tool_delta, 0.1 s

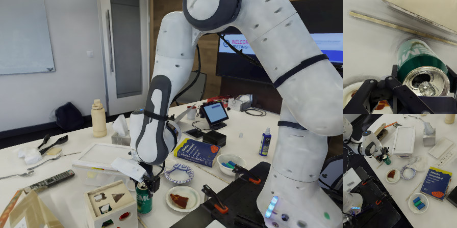R -89 565 632, 0 100 0, -82 0 57, 65. Camera 653, 1 34 94, 100 -3 0

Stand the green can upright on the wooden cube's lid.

R500500498500500500499
